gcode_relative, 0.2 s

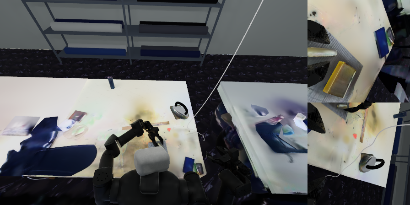R 275 -447 258, 76 30 -57, 39 -92 3, 92. L 374 -92 36, -53 -56 -64, -73 68 1, 39. Camera -61 -7 1185, 64 -1 -77, 1 -100 2

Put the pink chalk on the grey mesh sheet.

T2 G91 G1 X17.0 Y-8.5 Z16.6 A1.0 B-0.2 C6.9 S38.8
